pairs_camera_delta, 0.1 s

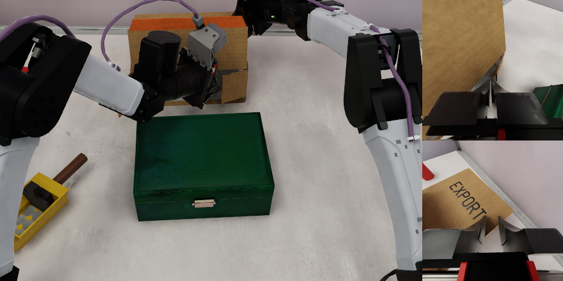R 48 -264 1031, -79 -22 57, 57 -62 54, 30. L 10 -112 964, 67 -27 69, 69 57 -44, 0. Camera 699, 1 -67 -74

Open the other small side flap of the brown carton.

R: position x=+0 y=+5 z=+4 rotation rx=-1.2 ry=+0.3 rz=-0.3 grip=-1 | L: position x=+6 y=+3 z=+8 rotation rx=-1.4 ry=-1.9 rz=-1.4
